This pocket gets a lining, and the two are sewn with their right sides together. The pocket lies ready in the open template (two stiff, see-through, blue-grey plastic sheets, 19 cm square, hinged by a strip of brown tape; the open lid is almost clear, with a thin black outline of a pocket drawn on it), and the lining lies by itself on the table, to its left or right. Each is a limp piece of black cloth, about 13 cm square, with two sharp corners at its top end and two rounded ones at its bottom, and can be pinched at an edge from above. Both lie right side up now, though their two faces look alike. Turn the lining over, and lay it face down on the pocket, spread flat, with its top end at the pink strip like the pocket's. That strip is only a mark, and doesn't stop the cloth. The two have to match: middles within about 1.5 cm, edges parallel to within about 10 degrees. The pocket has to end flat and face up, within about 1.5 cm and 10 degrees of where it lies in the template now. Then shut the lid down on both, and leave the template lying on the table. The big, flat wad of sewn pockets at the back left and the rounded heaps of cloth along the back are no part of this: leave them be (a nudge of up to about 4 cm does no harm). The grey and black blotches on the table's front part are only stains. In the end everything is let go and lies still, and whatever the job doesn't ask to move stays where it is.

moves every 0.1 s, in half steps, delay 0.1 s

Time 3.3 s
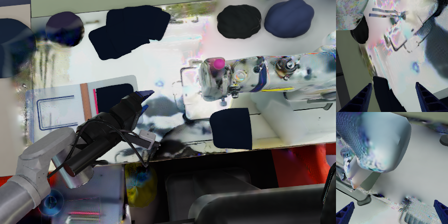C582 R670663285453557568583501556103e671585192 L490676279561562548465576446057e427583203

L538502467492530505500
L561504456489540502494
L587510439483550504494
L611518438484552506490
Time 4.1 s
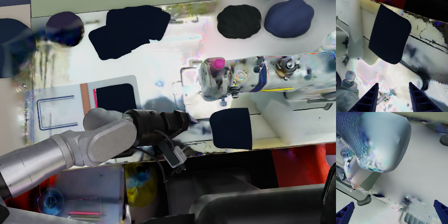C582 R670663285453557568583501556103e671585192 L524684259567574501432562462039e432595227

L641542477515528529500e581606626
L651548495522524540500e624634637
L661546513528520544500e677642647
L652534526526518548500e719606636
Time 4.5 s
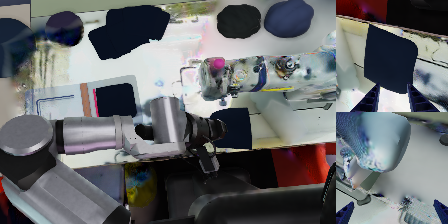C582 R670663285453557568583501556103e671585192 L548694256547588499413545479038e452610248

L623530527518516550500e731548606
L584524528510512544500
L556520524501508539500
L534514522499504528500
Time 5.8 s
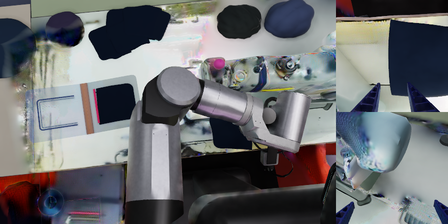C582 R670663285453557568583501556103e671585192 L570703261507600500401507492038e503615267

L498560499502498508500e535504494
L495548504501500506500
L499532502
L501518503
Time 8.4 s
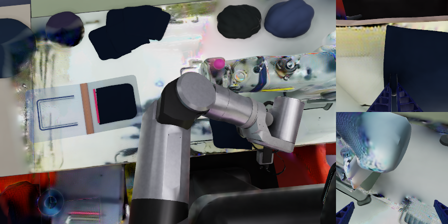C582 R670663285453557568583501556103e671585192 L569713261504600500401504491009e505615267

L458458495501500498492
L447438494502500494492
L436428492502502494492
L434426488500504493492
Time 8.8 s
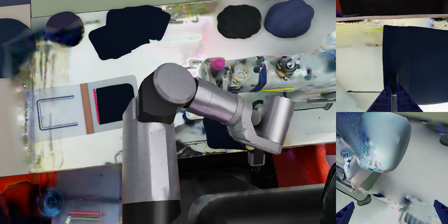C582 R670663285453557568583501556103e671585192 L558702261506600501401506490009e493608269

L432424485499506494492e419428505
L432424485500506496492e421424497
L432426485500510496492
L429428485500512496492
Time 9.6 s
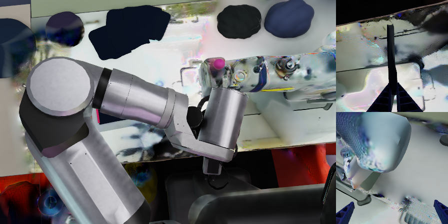C582 R670663285453557568583501556103e671585192 L526678259507600500401507513009e460586261

L413524544500526507492
L415526550502524508492
L422520562502500511492
L427514569502478516492
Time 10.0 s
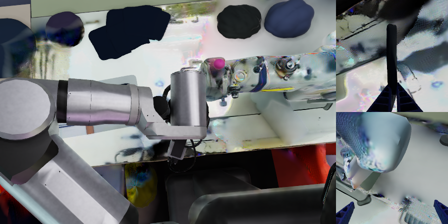C582 R670663285453557568583501556103e671585192 L509683269500600500404500527009e451584255

L432508580503470518492
L437506583503470518492
L431504574503468518492
L421502563504468519492
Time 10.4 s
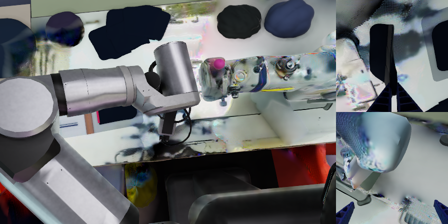C582 R670663285453557568583501556103e671585192 L494685284486599500401486505009e451584255

L416498534504474517492
L416496508500480514492
L427498496500484512492
L442498491499488509492
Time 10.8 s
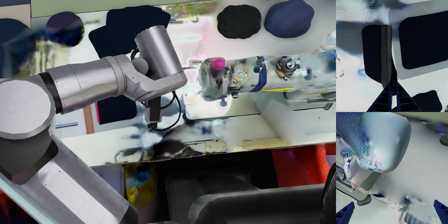C582 R670663285453557568583501556103e671585192 L477685288476597498404476490009e449583253

L462498492498492506492
L476498497501494503492
L490498501
hold
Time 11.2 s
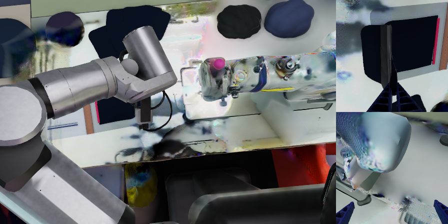C582 R670663285453557568583501556103e671585192 L471685286473596496405472486009e447583251

L504500500
L504500500
hold
hold
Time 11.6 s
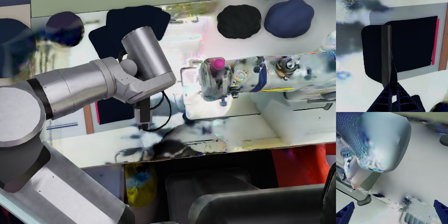C582 R670663285453557568583501556103e671585192 L472685286473596496405473486009e447583251

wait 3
L488508497
L474516495
L453532489498500503492
L439540487
L436544485
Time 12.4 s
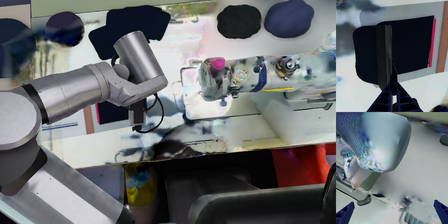C582 R670663285453557568583501556103e671585192 L464690285472596496405472487009e444584248

L439544487501498503492
L442544487
L444542488498498503492e481534478
L447538490e482536479
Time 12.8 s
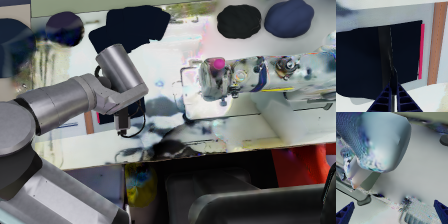C582 R670663285453557568583501556103e671585192 L452698283471596496405470486009e441588244

L453536489499498502492
L455530492
L456526491
L460522491
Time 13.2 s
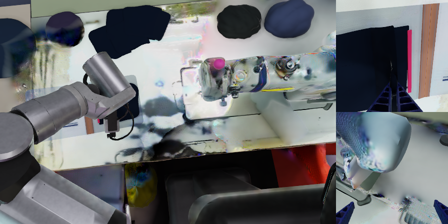C582 R670663285453557568583501556103e671585192 L444705281470595496406470486009e438592241

L465520492
L476514497
L482508498e495514490
L489504498499500502515e494512491
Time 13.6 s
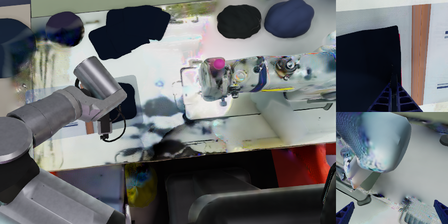C582 R670663285453557568583501556103e671585192 L439707280470595496406470486009e437593240

L493502496499498502515
L497502498499500502512
hold
hold
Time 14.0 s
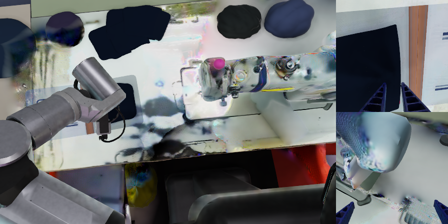C582 R670663285453557568583501556103e671585192 L438708280470595495406469486023e437595239

hold
hold
hold
hold
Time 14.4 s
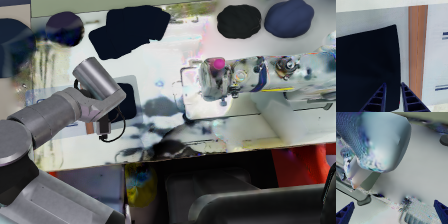C582 R670663285453557568583501556103e671585192 L438708280470595495406469486023e437595239

hold
hold
hold
hold
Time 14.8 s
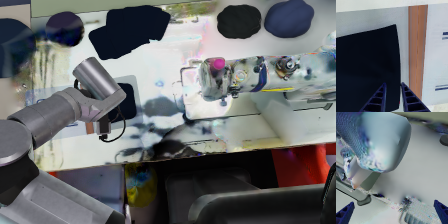C582 R670663285453557568583501556103e671585192 L438708280469595495406469486023e437594239

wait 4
L502488501500488493500
L502478501499478487500
L497458505497448475500
L500448504494424461500
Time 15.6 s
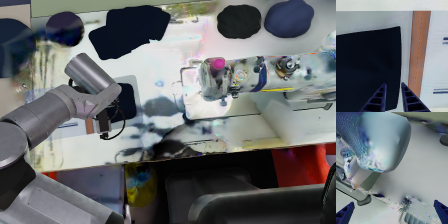C582 R670663285453557568583501556103e671585192 L440704278482598487407479469023e436593237

L487448509497406457500
L486458500495398456500
L477472488492396457500
L472480484491394459500
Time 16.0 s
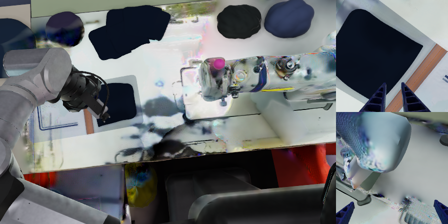C582 R670663285453557568583501556103e671585192 L441695279527595486448502415023e433592232

L463490472490394460500
L458494466492398461500
L451500454489402462506
L451502450489404462506
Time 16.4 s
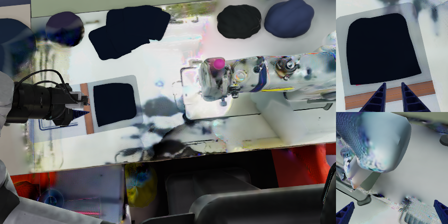C582 R670663285453557568583501556103e671585192 L435693274557581512521500402025e430597222

L449502443489408462506
L446504437489410462500
L445504434489412465500
L446506429489416465500
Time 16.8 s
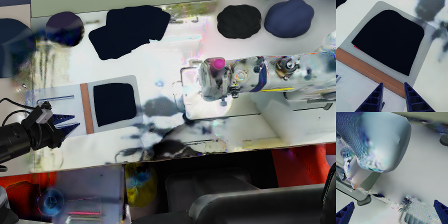C582 R670663285453557568583501556103e671585192 L424692264558566548574481436030e428600209

L447508430491416463505
L449510432491416463505
L448514436492416464505
L446518439496414466500e506498435
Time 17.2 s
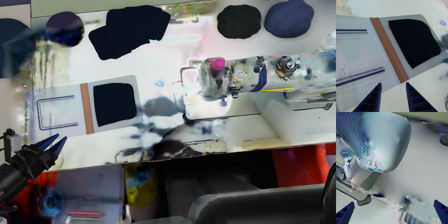C582 R670663285453557568583501556103e671585192 L412693252535556575589456490036e428602196

L446528451500416467500e510510440
L447532464504420467500
L457530482505436474500
L466530490506450480500
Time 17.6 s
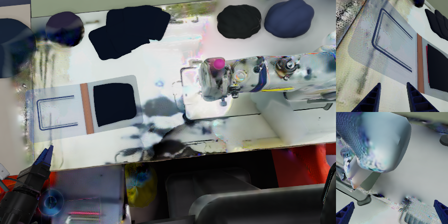C582 R670663285453557568583501556103e671585192 L400699244500550587570438536037e430604187

L477520499507468485500
L488516500505480492500
L490506501501490498500
hold
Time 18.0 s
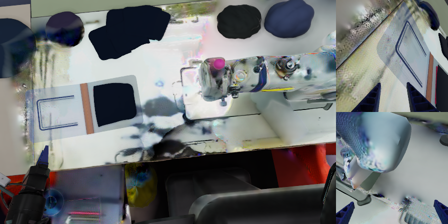C582 R670663285453557568583501556103e671585192 L397702244489547588559432544037e431607185

hold
hold
hold
L498506506
L497512512
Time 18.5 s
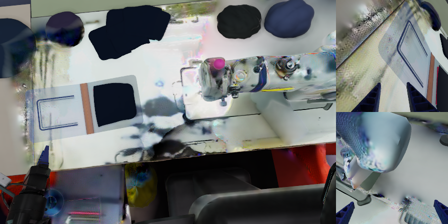C582 R670663285453557568583501556103e671585192 L397702244489548587559432544037e431608185

L496520528
L494526539
L492512545
L491498547
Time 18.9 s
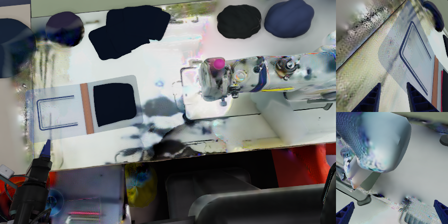C582 R670663285453557568583501556103e671585192 L396706251489548587559432545037e431610187

L504462531502504501500
L521432516502508501500
L537418505499510502492
L551418506497512501492
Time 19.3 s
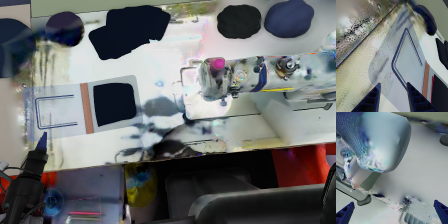C582 R670663285453557568583501556103e671585192 L398695255491547588562434542034e429599190

L570424509493516500490
L581430511492518502494
L595446516488518504495
L600460519486520507500
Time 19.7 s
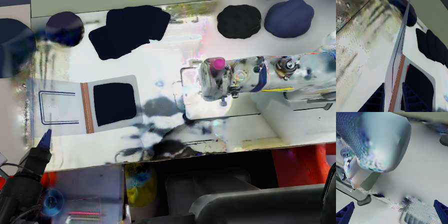C582 R670663285453557568583501556103e671585192 L412680258500553585570439538024e428579197

L603490521485520509500
L600514522484520511500
L594532520489516521527
L556522512496508517527
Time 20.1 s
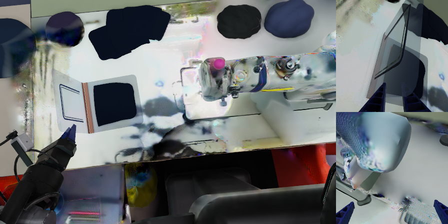C582 R670663285453557568583501556103e671585192 L430681262503562579582454533033e430571203

L557528503497506515516
L537522505498506518500
L561536506498498525527
L568552506499492542527
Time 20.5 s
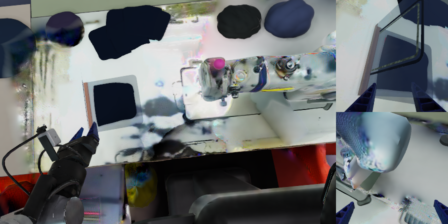C582 R670663285453557568583501556103e671585192 L438687263496563578589467531060e429579199

L584568506503496547525e498674406
L586580507504502553511e521706404
L570582509513514551507e537694419
L556576512519526548500e547664445
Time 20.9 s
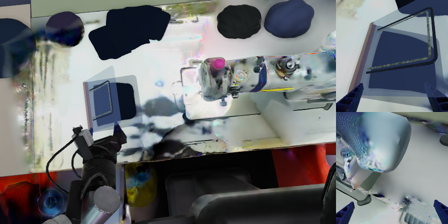C582 R670663285453557568583501556103e671585192 L451698265482554582596493526085e430601189

L529558507519526534500
L505540510519524529500
L504530505513516518500
L500520500507510512500
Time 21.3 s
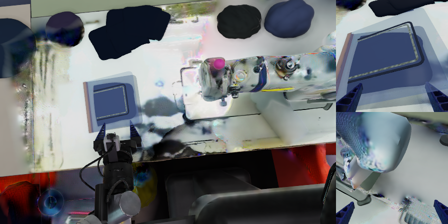C582 R670663285453557568583501556103e671585192 L456707267487540591599510510086e436620183

L499508502503506507500
hold
hold
hold
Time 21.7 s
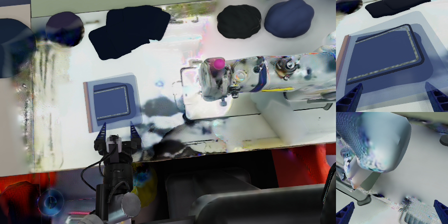C582 R670663285453557568583501556103e671585192 L456708267488538592599513507086e437622182

hold
L502500494
L504500486
L506500473
L506500466
L503484462
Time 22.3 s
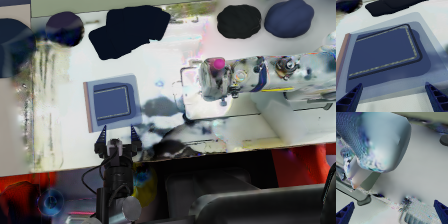C582 R670663285453557568583501556103e671585192 L457708263489538592599513507086e437620181

L499468461
L493456467
L490450472
L493460481
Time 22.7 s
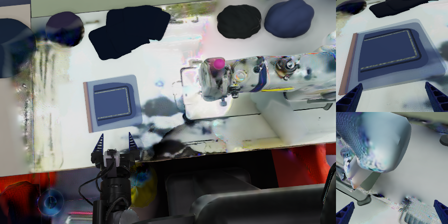C582 R670663285453557568583501556103e671585192 L455700256488538592599513507086e435615179

L498474489
L500486496
L500494500
hold
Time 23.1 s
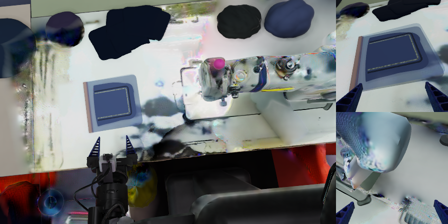C582 R670663285453557568583501556103e671585192 L455697254489538592599513507086e433610179

hold
hold
hold
hold
